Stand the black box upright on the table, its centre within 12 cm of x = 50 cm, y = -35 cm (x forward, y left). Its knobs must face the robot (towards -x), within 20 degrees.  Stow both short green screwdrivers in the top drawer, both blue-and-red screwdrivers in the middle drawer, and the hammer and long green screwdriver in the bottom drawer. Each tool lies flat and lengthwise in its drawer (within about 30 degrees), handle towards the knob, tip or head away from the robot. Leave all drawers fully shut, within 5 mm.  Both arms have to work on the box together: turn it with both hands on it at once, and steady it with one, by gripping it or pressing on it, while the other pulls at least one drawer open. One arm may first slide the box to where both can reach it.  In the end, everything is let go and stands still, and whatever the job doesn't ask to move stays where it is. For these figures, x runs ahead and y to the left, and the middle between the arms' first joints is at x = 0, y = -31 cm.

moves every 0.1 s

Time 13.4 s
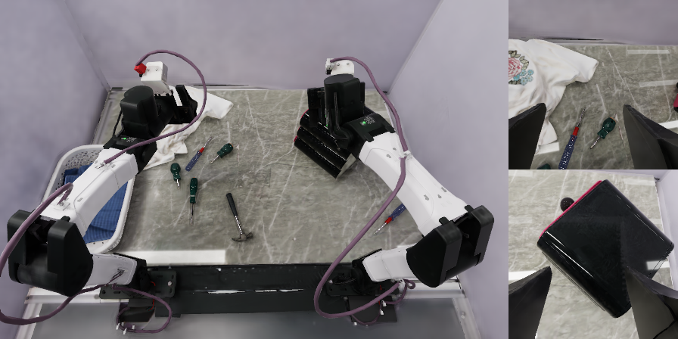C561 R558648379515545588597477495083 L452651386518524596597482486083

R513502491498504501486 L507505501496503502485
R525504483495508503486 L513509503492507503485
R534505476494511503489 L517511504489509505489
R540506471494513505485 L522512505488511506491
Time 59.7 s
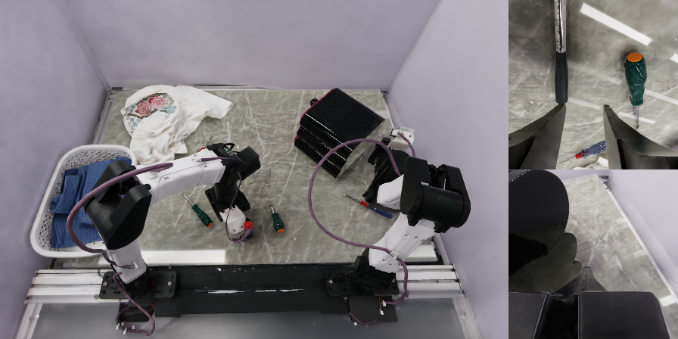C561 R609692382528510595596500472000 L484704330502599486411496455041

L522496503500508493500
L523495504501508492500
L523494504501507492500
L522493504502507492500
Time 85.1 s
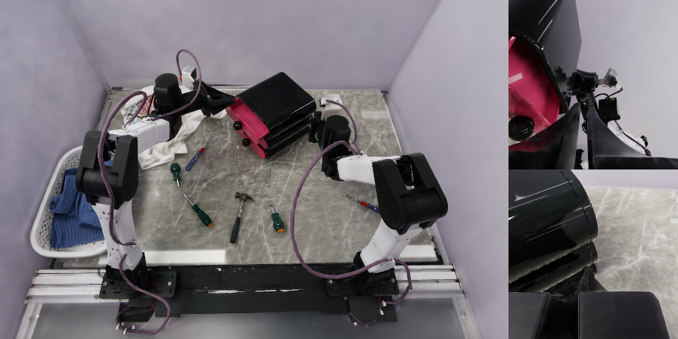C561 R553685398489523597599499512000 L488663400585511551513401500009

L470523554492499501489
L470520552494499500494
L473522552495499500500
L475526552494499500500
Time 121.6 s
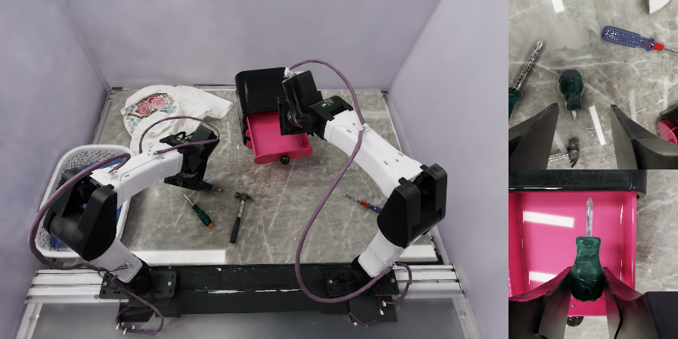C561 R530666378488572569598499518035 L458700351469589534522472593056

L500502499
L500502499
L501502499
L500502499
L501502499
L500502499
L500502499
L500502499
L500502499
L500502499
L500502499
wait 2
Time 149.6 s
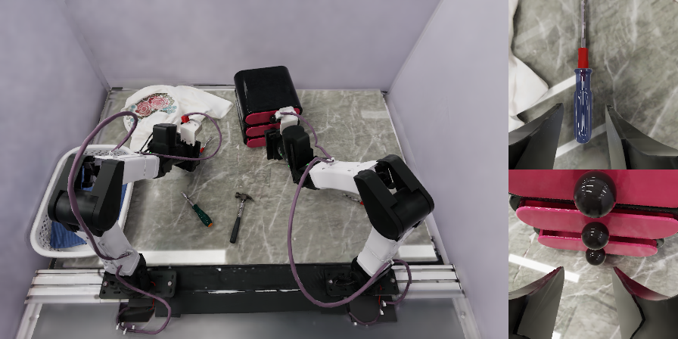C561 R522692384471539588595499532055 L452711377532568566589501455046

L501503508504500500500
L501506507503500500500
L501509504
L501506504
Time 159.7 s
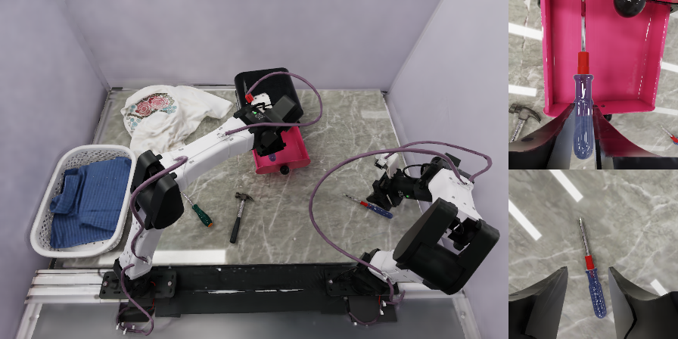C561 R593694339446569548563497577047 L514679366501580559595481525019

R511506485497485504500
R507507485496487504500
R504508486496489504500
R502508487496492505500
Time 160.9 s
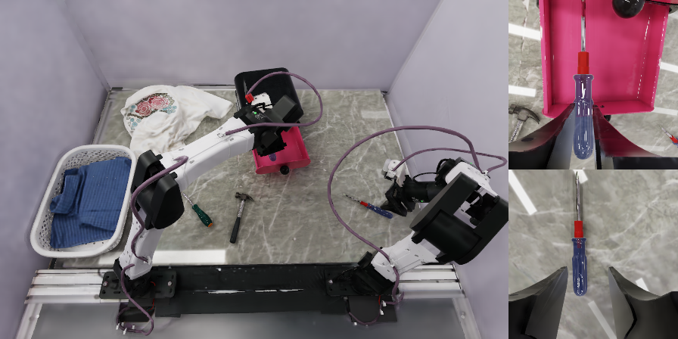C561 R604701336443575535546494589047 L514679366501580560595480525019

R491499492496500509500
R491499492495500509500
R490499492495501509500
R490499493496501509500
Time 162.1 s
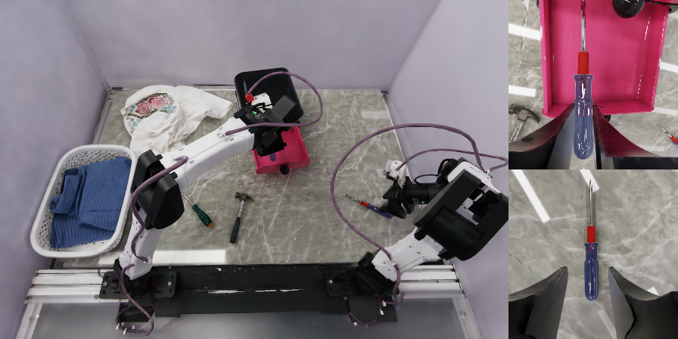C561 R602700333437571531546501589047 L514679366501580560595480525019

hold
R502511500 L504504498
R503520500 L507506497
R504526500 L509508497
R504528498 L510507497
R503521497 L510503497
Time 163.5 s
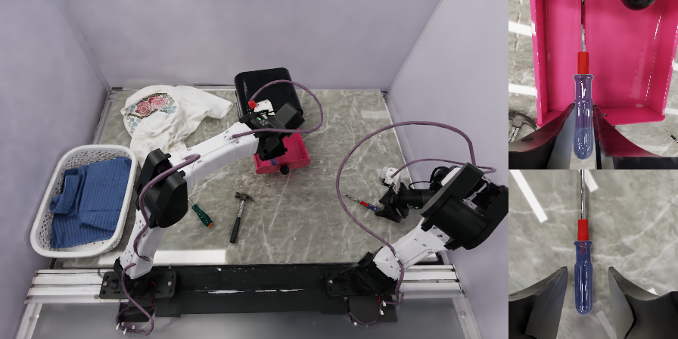C561 R603711334437571532546501589047 L515686366500581558595483524019

R499511496 L505500497
R499508496 L506495498502499498490
R499507496 L506493498502499497490
R498506495 L505494497
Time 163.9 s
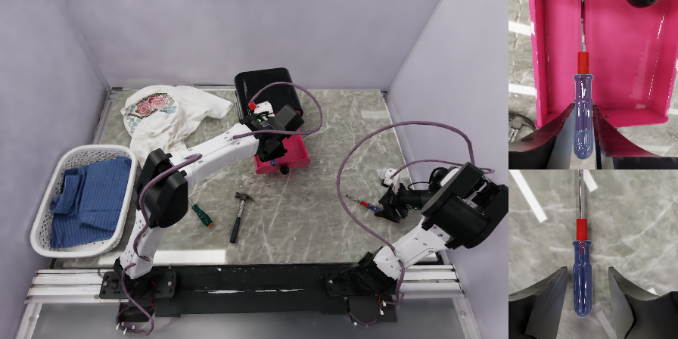C561 R604712334437571532546500589047 L515687366500581558595482525019

R498506495 L505494497
R498505495 L504494497
R500503497 L503494498
R501502499 L501494499
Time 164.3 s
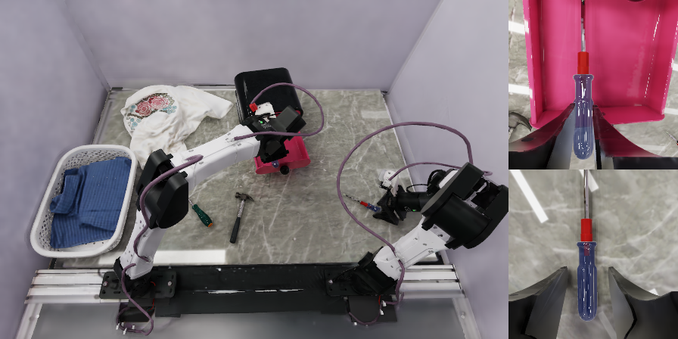C561 R603713333437571532546501589047 L517687366501581559595481525019

L499494500
L498495501
L498494501
L499494501
L499494501
L499494501
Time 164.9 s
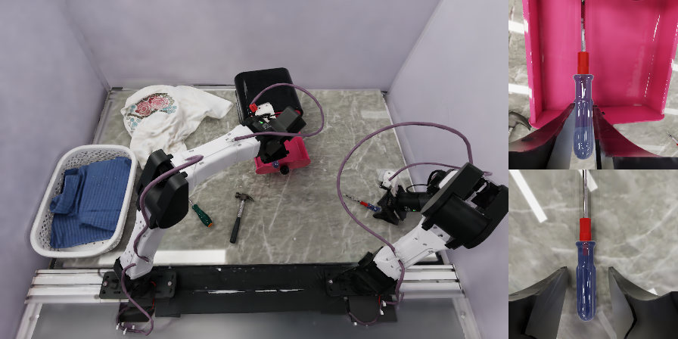C561 R603713334437571532546500589047 L517687366501581559595481525019

L499494501
L499495501
L499498501
hold
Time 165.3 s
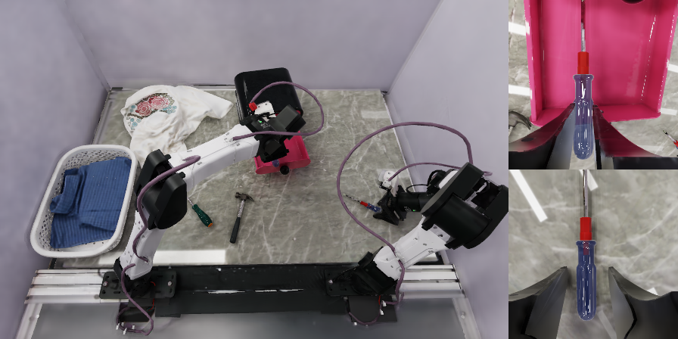C561 R603714333437571532546500589047 L517686366502581559595480525019

hold
hold
R500499500500500500460
R500499500500500500460
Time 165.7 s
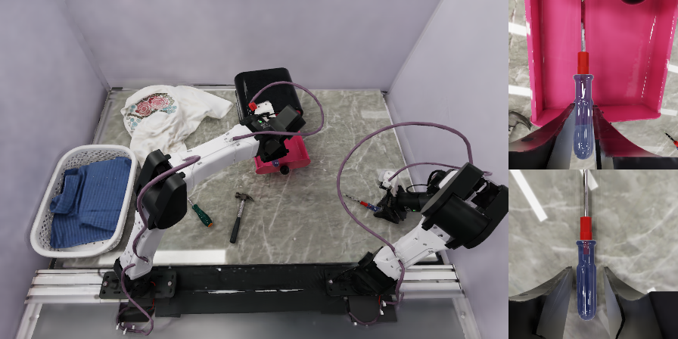C561 R603714333437571532546500589036 L517686366501580559595480525019

R500499500500500500464
R500499500500500500482
R500499500500500500482
R500499500500500500482
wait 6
R500496500 L499503503
R500492500 L499505506
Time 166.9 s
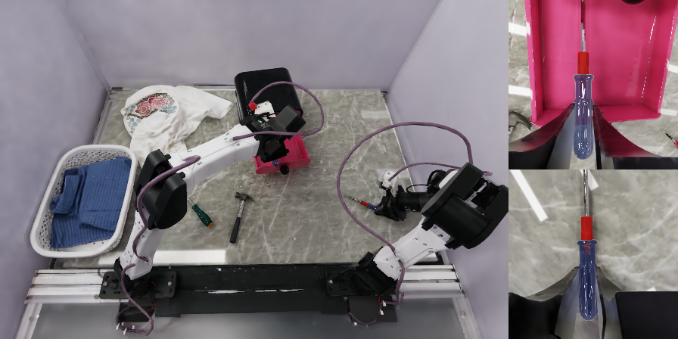C561 R603714333437571532546501589019 L517686366501580560595480525019

R500485500 L496508521
R500477501 L493512534
R502476502 L494513536
R503466504 L496514531
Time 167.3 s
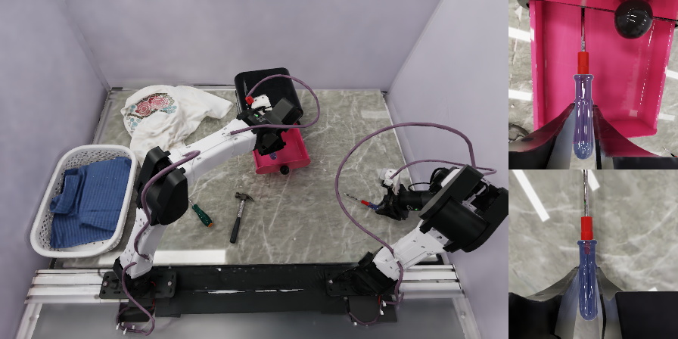C561 R603709333437571531546501589019 L514686373500579561594479527019

R502458503 L500516517498503501490
R501459502 L505513507497504501490
R500469501 L508512504497504500490
R497483498 L508512504497504500490
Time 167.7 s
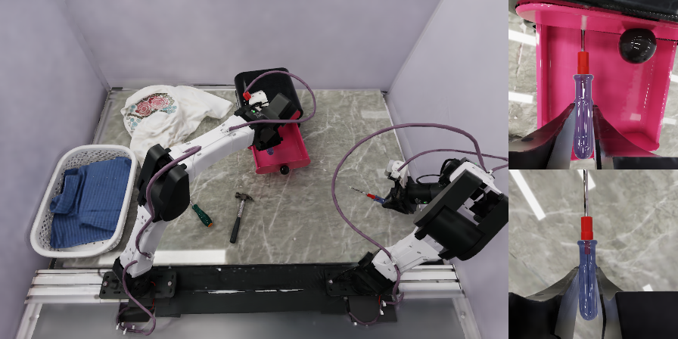C561 R604700333438572532545499589019 L513686376499578562594480527019

R497493498 L507515502501503501490
R499495500 L506517501507503502490
R501495502 L506524500512503503490
R501496502 L504526498516503505490
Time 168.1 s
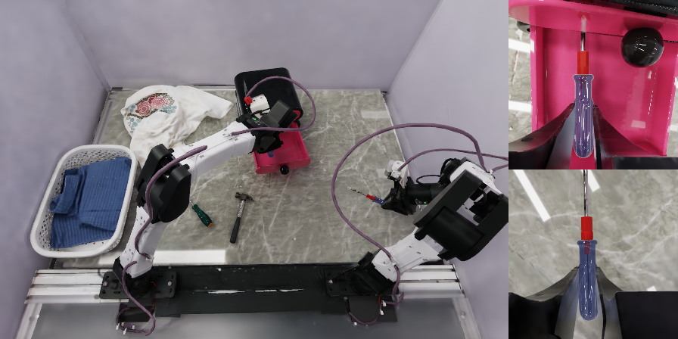C561 R603699333437571531545501589019 L513691377498574568595479525019

R502496503 L505521497515503504490
R502496503 L505518498513502503490
R501497503 L505513500508502502490
R500498502 L504509499504502501490
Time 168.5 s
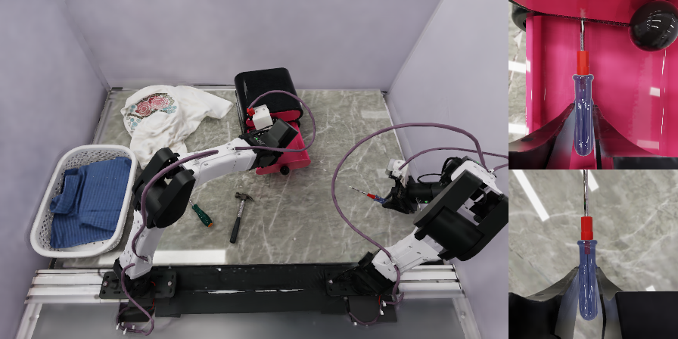C561 R603699333437571531545501589019 L513695377496565576595479522019

R500499501 L503505498
L503503498
L502504497
L502504497
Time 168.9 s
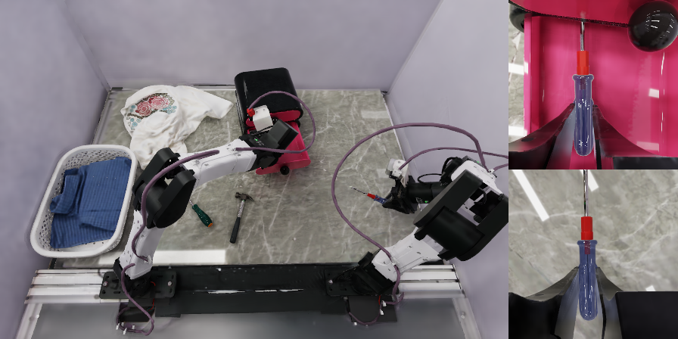C561 R603698333437571531545501589019 L514696377497564577595479522019

L502504497
L502503497
L502502497499502501514
L502501497499502501514
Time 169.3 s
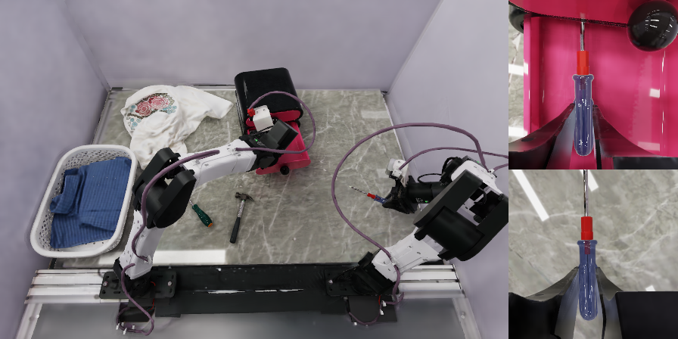C561 R603698333438572531545501589019 L514696377497563577596479521024

L502500497499502501513
L502498497
L503486495
L503472494
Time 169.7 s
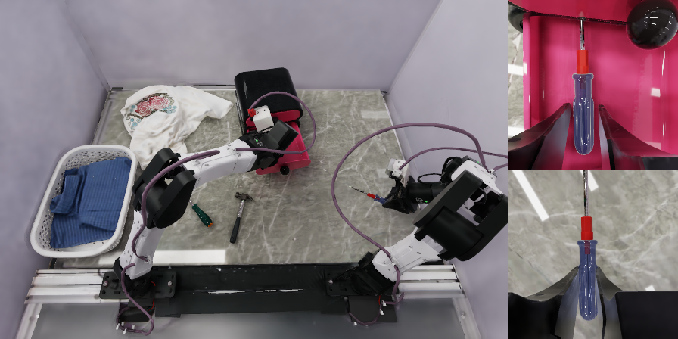C561 R603698333438572531545500589019 L514696377497564577596481520031

R489482506499507499490 L504452489
R478464512498514497490 L506431487
R468459518498517496490 L496441476500497499514
R463464521498519497490 L483462465499493501514
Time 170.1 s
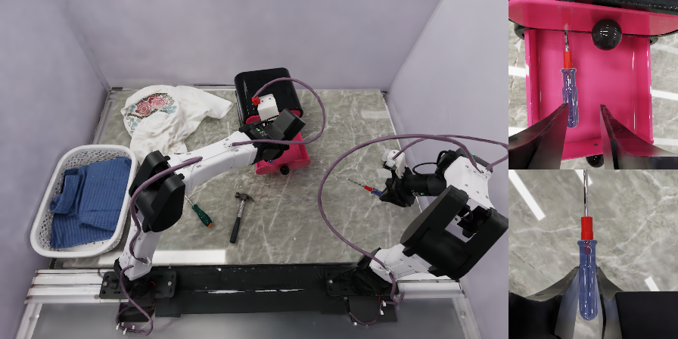C561 R596688336444575536552497585019 L516680374499563578596479518039

R465477523497520500490 L471490456497489505511
R479493518495518502490 L473506467497490506500
R480499519495518501490 L470514469496489507508
R479500520495519499490 L467515471497488506508
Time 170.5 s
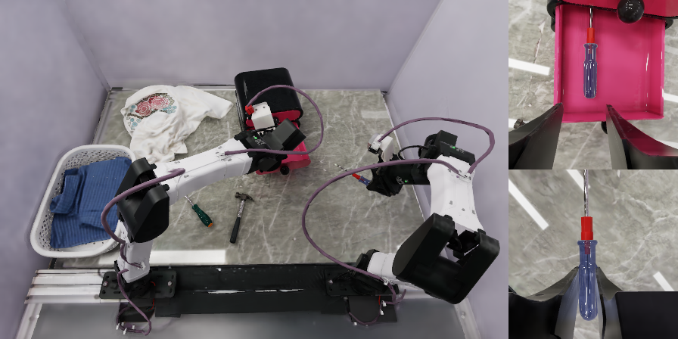C561 R586681340448575541562501578019 L510679363492564576595483524049

R473497524496519496490 L461511466498486506506
R481498521498515496490 L470504474500489504500
R484498523498518496490 L470502475500488503500
R484499527498520496490 L467506475500488504500
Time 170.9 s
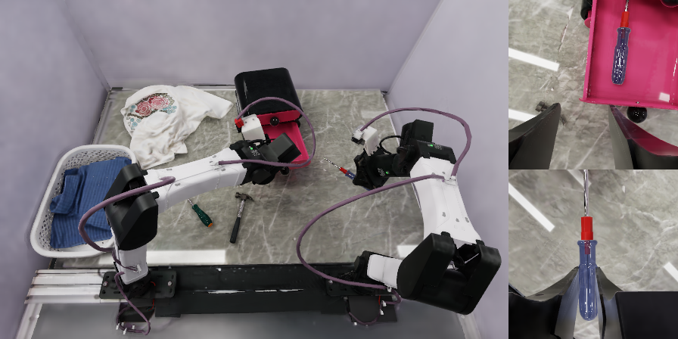C561 R576679343453578541570504571019 L503681354484565574594486532052

R476496532499521494490 L459512470499486506500
R481495529501516495490 L467510476499489505500
R484492534503519495490 L466508477499489505500
R483491538503520495490 L463509477500488505500
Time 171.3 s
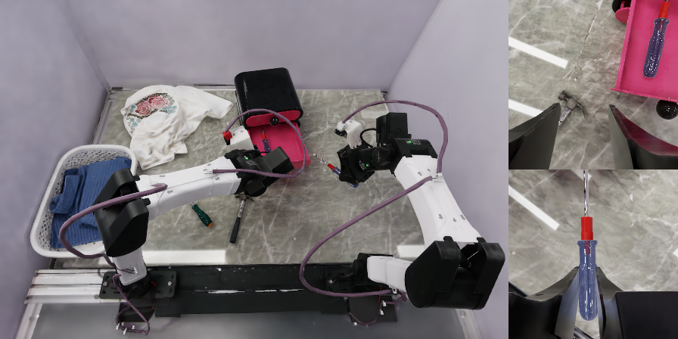C561 R567678346461582542578506563019 L495684347476566571591489540052

R474491542503521494490 L456513472499487507500
R479494537504516496490 L465509478499489506500
R481495538504519496490 L465510479499489506500
R480495539504520496490 L463511479500488506500
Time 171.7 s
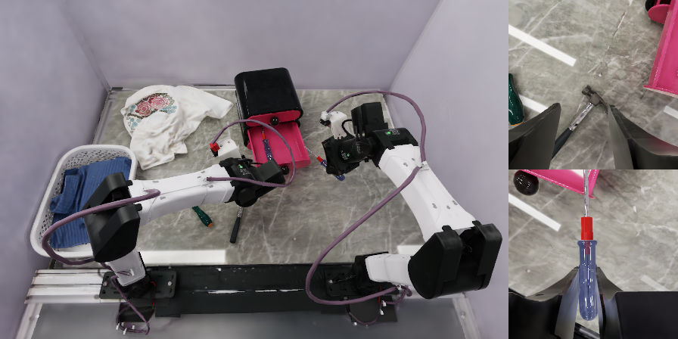C561 R558676351468585543584505553019 L487687340469567568587492548052

R471493544503521495490 L455516474499487507500
R475495537504516496490 L464511479499490507500
R476497536504518497490 L464511481499490507500
R478499534504519497490 L465512482499490506500
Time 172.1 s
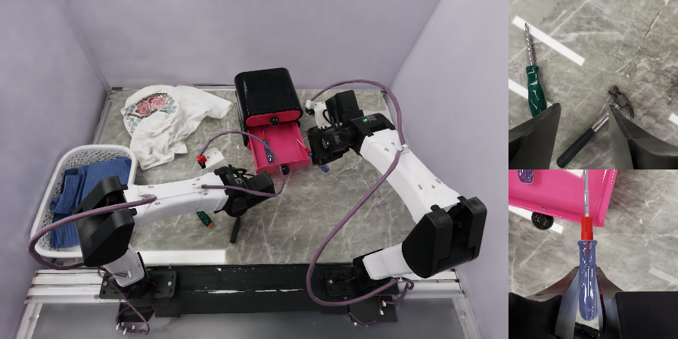C561 R548675357475586544590504543019 L478692334462567564583495556052

R474498537504518496490 L461516479499490507500
R474501533503516497490 L464514480499490507500
R481505527502515497490 L471513484499491506500
R488507524502514496490 L476512488499492506500
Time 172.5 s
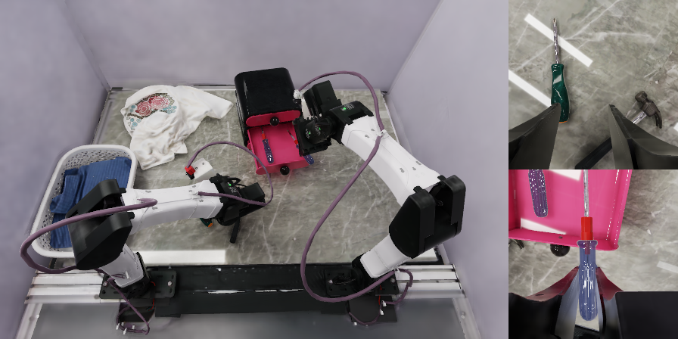C561 R540674363481587545594503533019 L471696329455566560579497562052

R491508522503512496490 L478512489498493506500
R491508521504510497490 L480511490498494506500
R492508520504509497490 L482510491497495506500
R493506520504508497490 L483509491497495506500
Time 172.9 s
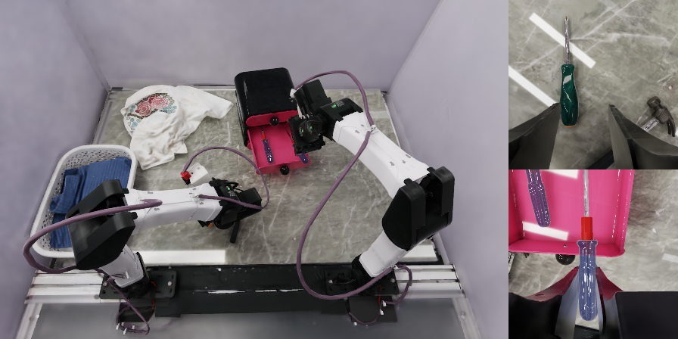C561 R537676364485589544596503527019 L468699327452566558576498564052

R493505521505507497490 L484509492497495506500
R493506520505507497490 L483510492497495506500
R494507519504506497490 L483511491497496506500
R495506518505505497490 L485509492497496506500
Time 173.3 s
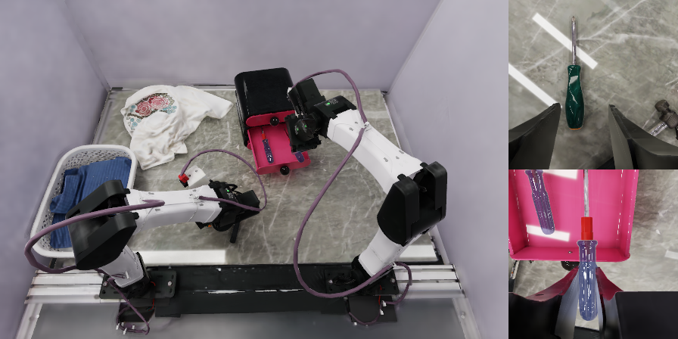C561 R535676366487589544597503523019 L466701326451565557575499566052

R497504518505504497490 L488507494497497505500
R499504516505504497490 L491504495497497504500
R500503516505503497490 L491504495497497504500
R500504516505503497490 L491504495497497505500
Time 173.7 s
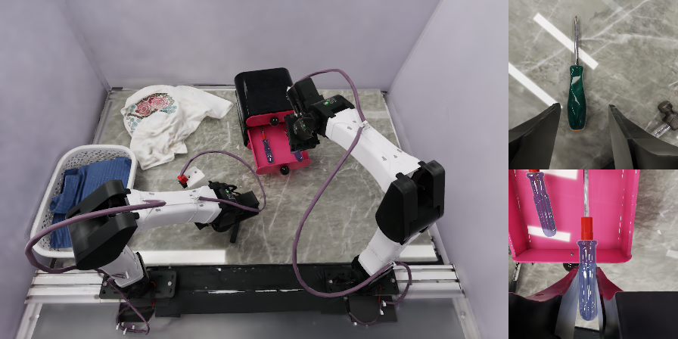C561 R534676366488589544597502522019 L465701326450565557575499566052

R500504516505503497490 L491504495497497505500
R499504515505502498490 L491504495497498505500
R498501512505502499490 L492504496497498504500
R498497510505501500490 L494503497497499503500
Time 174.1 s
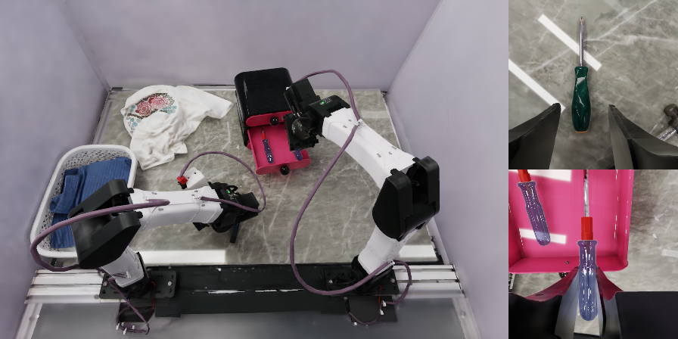C561 R535678369492588546598499520019 L464702325448565556574501567052

R498496506504500501490 L496502498
R499498503 L497501499
hold
hold
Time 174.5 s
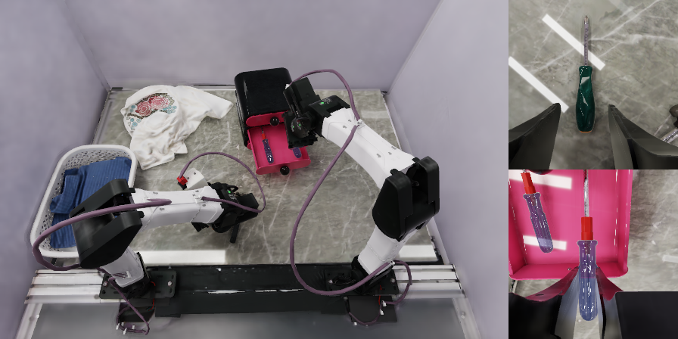C561 R534677370491587549598499520019 L463702325447565555574503568052

R501500497
R501501497
R501501497
R501500497
R501500497
R501501497
R501501497
R501501497
R501501497
R500500497
R500500498
R500499498
R501499499
R503508500500498500490
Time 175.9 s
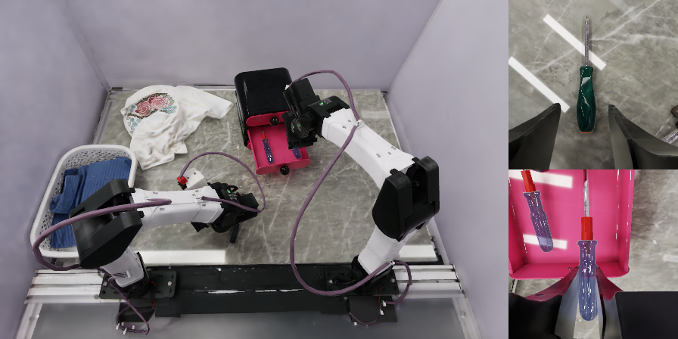C561 R534678370491587548598499520019 L463702325447565554574504567052

R504516502500497500490
R503519505500497500490
R499515512
R495510530503499501490
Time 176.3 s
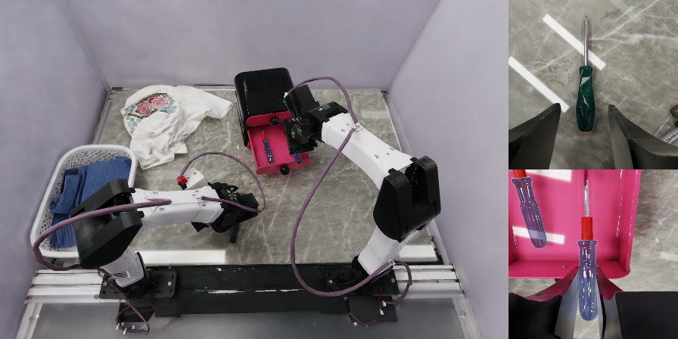C561 R535682368490588546597499524019 L463702325447565554574504567052

R491512543503500501490
R491513541
R492510534
R495505522
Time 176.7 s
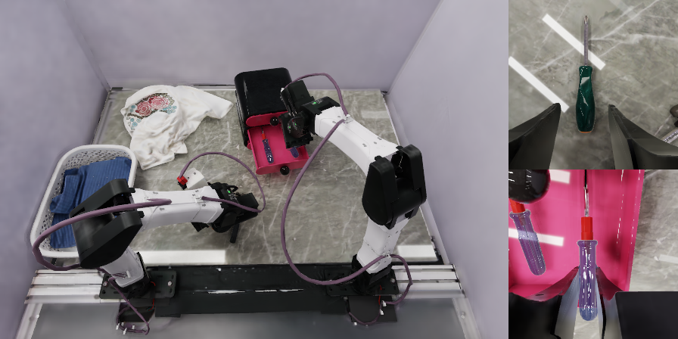C561 R533686376491588546597498524019 L463702325447565554574504567052

R496502518508500503490
R497505517513500504490
R498514514518501505490
R499516511521501505490
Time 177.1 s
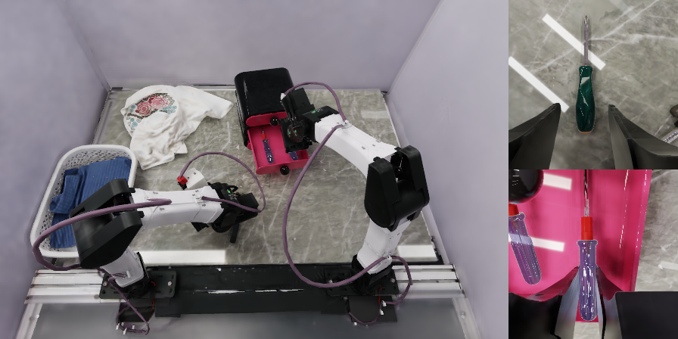C561 R533691376489586549597499524019 L463702325447565554574504567052

R496507516522501506490
R496505518520501505490
R496501518515501503490
R496497517512501502490
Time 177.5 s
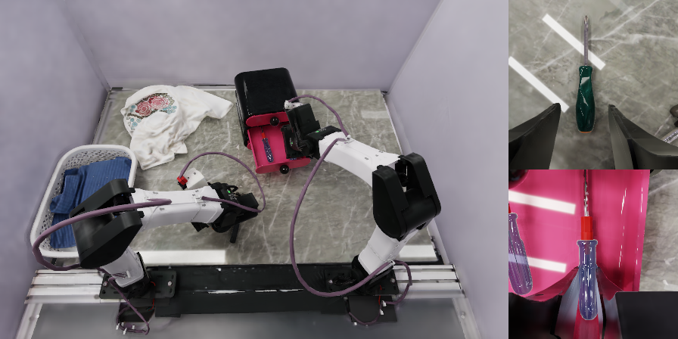C561 R534695377485577562597500524019 L463702325447565554574504567052

R497496513507501501490
R497495511506501500490
R498495510505502500514
R498494509504502500514
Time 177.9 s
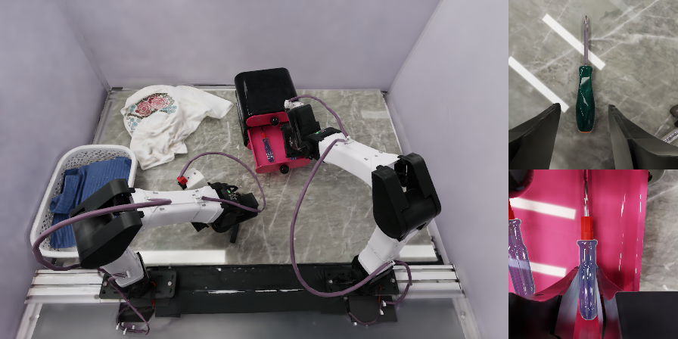C561 R534695378484575564597500524019 L463702325447565554574504567052

R498494508504501500513
R498494505
R499482502
R499470499
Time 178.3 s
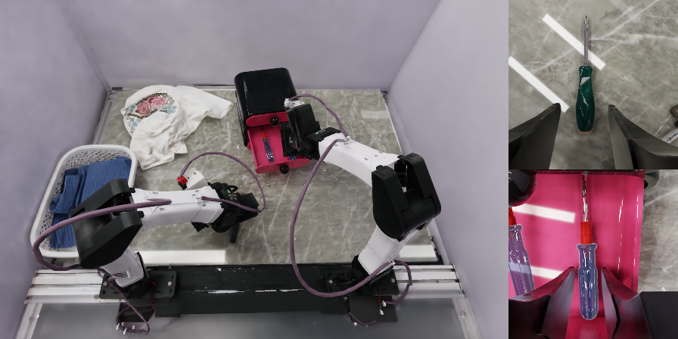C561 R533694379485574566597499523032 L463702325447565554574504567052

R500449495
R501432490
R505442476505498501486
R510463461507496501486
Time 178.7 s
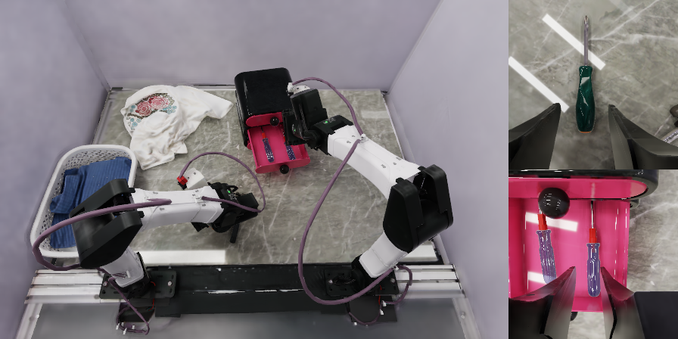C561 R533675377482568571597501525024 L463702325447565554574504567052

R513488453507495500489
R514505453508494500488
R511509461511494502489
R509508467513494504493
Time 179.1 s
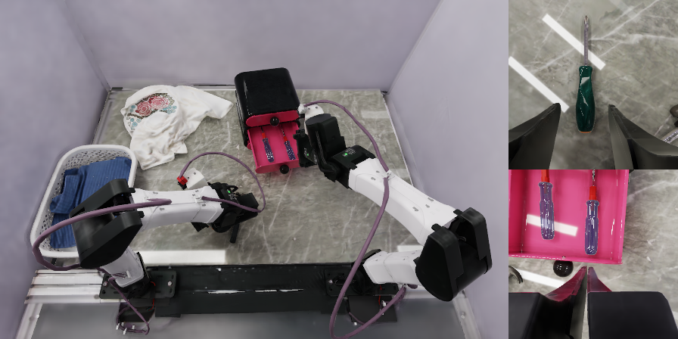C561 R539676360477563574595499530005 L463702325447565554574504567052

R507513474515493505495
R505518481517492507495
R503523486516492506500
R499528500515491507500
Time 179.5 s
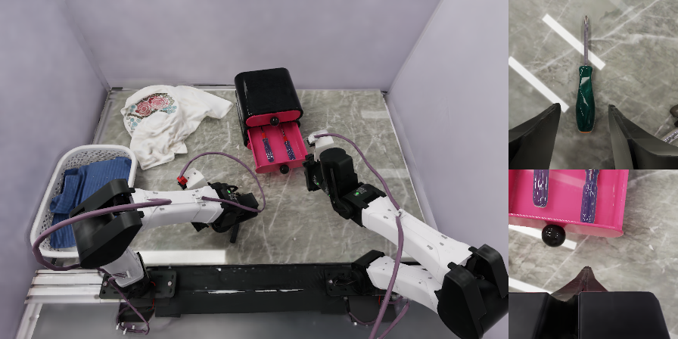C561 R543685350471553580593498536000 L463702325447565554574504567052

R493525515517490509500
R491515520515492508500
R489505528512494506500
R484490535510495505500
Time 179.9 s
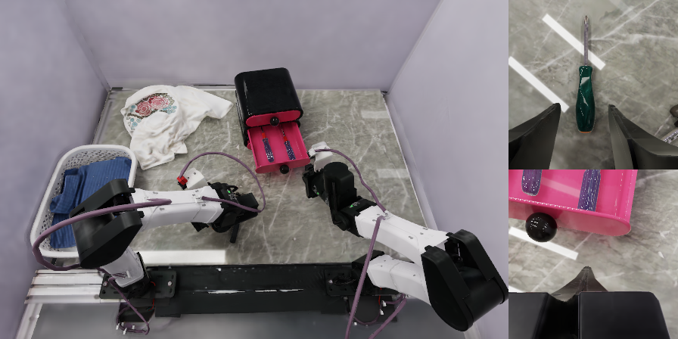C561 R543695353465545582592498540000 L463702325447565554574504567052

R483485545508496505500
R483486551506497504500
R483485555505497504500
R483487554505498503500
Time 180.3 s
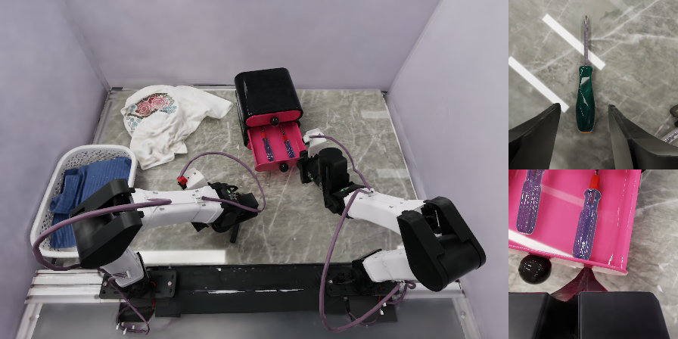C561 R540694364464543583591498541000 L463702325447565554574504567052

R484489553504498503500
R484489553504498503500
R485489553504498503500
R485490554503498503500
